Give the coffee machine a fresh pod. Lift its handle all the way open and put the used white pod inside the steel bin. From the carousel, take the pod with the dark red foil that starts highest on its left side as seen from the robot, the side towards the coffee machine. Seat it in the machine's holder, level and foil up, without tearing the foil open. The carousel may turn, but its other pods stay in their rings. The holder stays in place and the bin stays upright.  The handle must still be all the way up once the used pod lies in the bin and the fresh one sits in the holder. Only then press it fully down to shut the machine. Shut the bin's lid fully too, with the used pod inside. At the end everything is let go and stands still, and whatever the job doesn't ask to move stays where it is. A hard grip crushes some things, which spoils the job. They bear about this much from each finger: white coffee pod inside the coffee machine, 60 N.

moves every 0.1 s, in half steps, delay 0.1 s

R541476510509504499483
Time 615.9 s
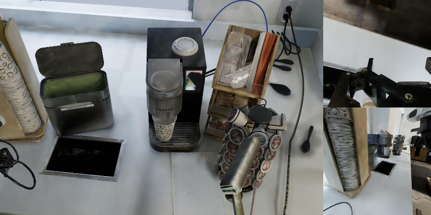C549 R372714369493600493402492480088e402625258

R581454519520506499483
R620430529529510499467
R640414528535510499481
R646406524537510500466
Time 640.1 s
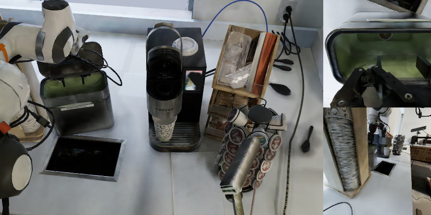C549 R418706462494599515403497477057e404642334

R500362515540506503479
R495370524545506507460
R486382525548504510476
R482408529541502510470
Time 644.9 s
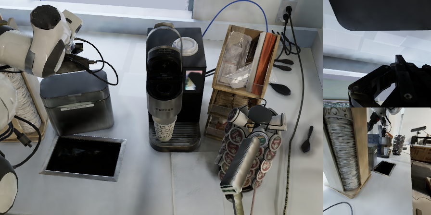C549 R415685473488581557402500479000e405631318

R501498507
R501498507
R501498507
R501498507
R501498507
R501498507
R536490474494504489514
R571484440486508475509
R600478406480512464518
R610470380475518460506
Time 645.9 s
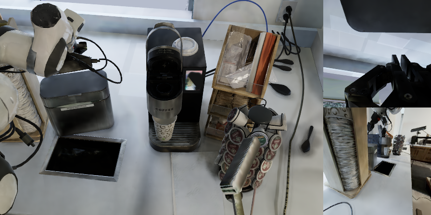C549 R423684470497584555402509480009e405630316

R610468365475520460519
R607472357475520460511
R606478355475520460519
R607480357475520460510
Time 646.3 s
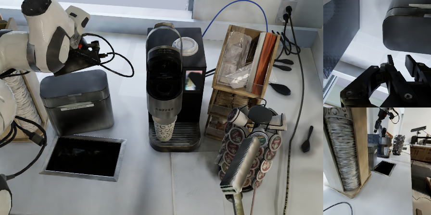C549 R440678453519588544405528486028e406627308

R610482361476520458519
R612482366476520458510
R618484373477522456519
R624486378477522454510
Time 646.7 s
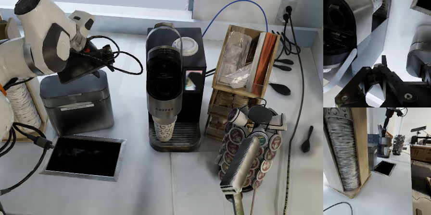C549 R457674436540587530411545488048e407624300

R632490387479520455515
R637492393480520458506
R642496404483518461506
R646496410484516464500
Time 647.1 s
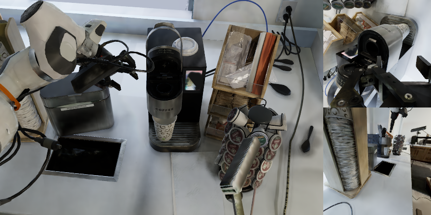C549 R475673425557580518420559489063e408624297

R648500421486516464500
R649502430488514465500
R651508446488512465500
R655514458488510465500
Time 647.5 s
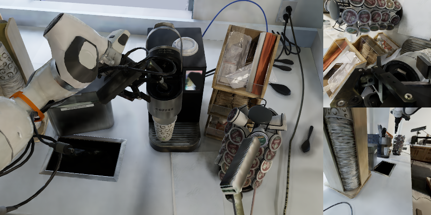C549 R497673413569572507429570489063e411624297

R656518466486510464500
R658518471486512464500
R644510478489512468500
R633502486491510468500
